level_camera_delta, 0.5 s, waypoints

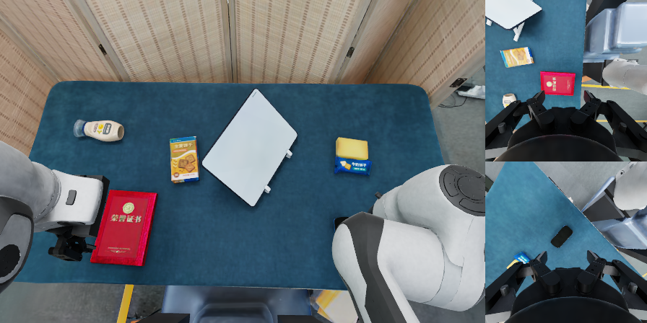R 269 655 89, 0 100 -1, -74 -1 -67, 85. L -299 560 89, 0 100 -4, -2 -4 -100, 85. Camera 863, -1 93 37, 100 1 0

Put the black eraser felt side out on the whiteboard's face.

R529629501502586500500
